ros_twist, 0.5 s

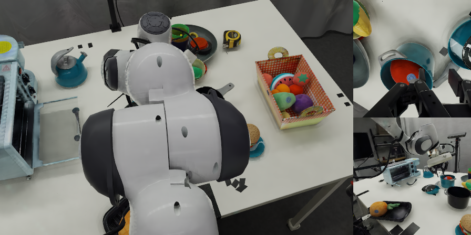R 740 -132 130, 35 -2 -94, -59 77 -24, 39. Camera 38 -3 926, 55 -16 -82, -28 -96 0

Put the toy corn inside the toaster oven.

twist: {linear: {x: 0.030, y: -0.135, z: -0.021}, angular: {x: -0.75, y: -0.07, z: 0.28}}
gripper: {position: 0.050}
